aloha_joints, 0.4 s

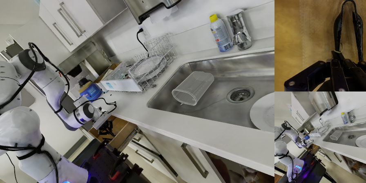R joints 50 48 0 -130 -8 179 -33, 294 372 -127, 0 0 -100, -100 0 0, 6. Camera 164 -696 443, 38 84 -38, 63 -54 -55
[0.877, 0.836, -0.001, -2.277, -0.133, 3.127, -0.584, 0.07]

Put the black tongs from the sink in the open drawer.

[0.880, 0.883, -0.003, -2.240, -0.131, 3.142, -0.578, 0.00]
